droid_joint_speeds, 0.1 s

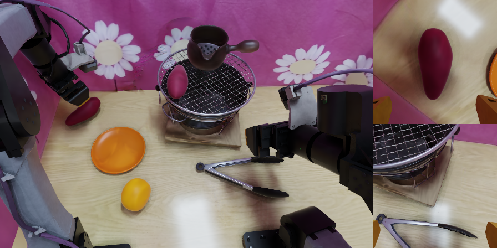R joints 12 32 40 -49 2 1, 206 -192 197, 75 12 -66, 16 -99 1, 92. L joints 12 117 102 -69 7 56, 411 294 112, 13 -10 -99, -70 -71 -2, 73. Camera -49 44 585, 58 -10 -81, -9 -99 6

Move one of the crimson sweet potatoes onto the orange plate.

[-0.05, 0.08, 0.07, 0.02, 0.07, 0.05, 0.00, 0.00, 0.00, -0.01, 0.00, 0.00, 0.02, 0.22]
